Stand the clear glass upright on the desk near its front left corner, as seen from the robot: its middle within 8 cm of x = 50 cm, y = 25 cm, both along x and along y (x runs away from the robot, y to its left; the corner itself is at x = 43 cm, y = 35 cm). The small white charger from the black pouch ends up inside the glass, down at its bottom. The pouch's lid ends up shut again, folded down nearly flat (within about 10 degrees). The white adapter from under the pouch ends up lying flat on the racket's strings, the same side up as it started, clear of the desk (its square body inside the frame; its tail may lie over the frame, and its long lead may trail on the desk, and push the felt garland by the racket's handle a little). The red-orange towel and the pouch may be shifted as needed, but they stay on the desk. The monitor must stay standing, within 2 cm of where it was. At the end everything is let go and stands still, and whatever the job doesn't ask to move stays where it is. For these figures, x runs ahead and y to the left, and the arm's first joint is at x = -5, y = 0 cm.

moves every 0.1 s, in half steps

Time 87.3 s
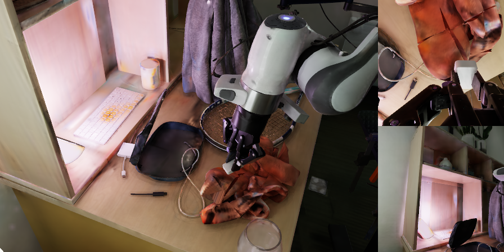C541 R524651390481598495547504412022e634526413

R536492421508470488490
R528492437505476492490
R528494435505474492490
R528498430507472490490
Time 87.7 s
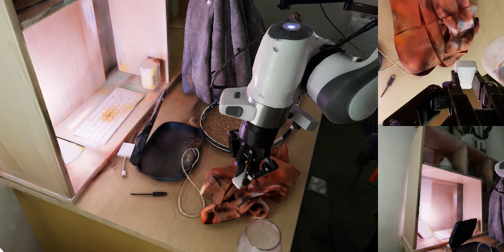C541 R529651379487599495557504418022e634526411

R532500421508468488490
R522500436507474490490
R521504435504476491490
R517506440504476491490
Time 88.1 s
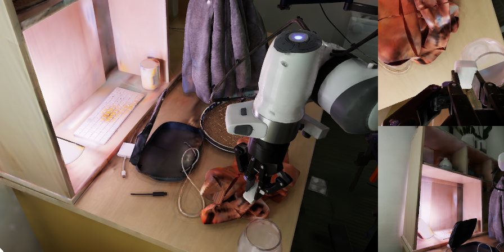C541 R533650369492600497566503425022e634527408

R516506441504476491490
R514506445505478492490
R510506454504482493490
R508506462503484495490
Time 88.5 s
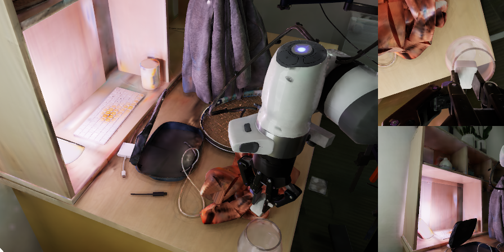C541 R536650361496600499572502431022e632528406

R506506468502486494490
R506504473502486494490
R505504474500486496490
R506504473500488496490
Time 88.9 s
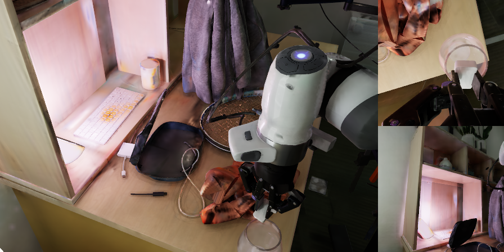C541 R537650358498600499575501434022e631528405

R507504474502488497490
R507504474502488497490
R506504480502490497490
R504504486501492498490
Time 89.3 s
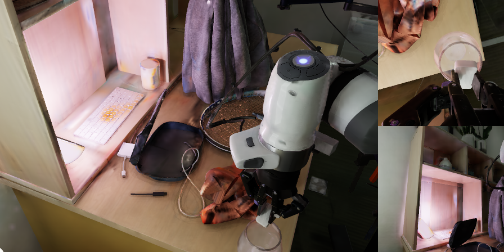C541 R538651356500600500576500435022e631529404

R501504491501494498490
R502504494501494498490
R502502494499494497490
R502502494498494499490
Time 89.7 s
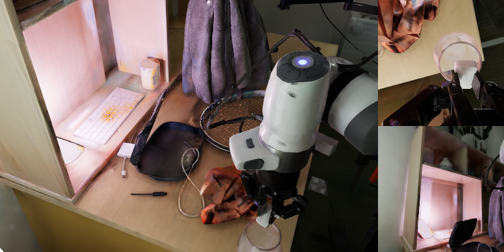C541 R538651356500600500577500436022e630529404

R500502493
R502502494
R500502496
hold
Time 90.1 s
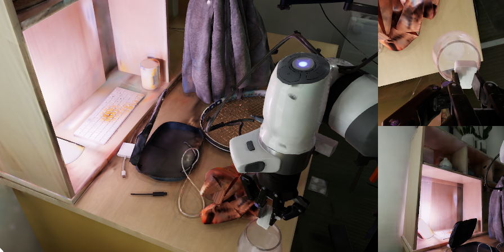C541 R538651355500600500578500438022e630529404

hold
hold
hold
hold
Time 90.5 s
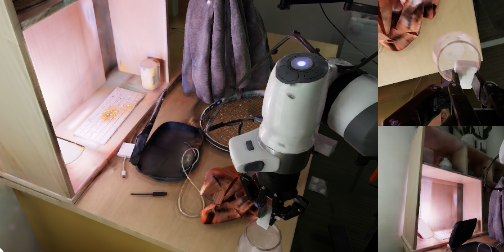C541 R538651355501600500578500438022e630529404

hold
hold
R501518498
R501538498
R501556498
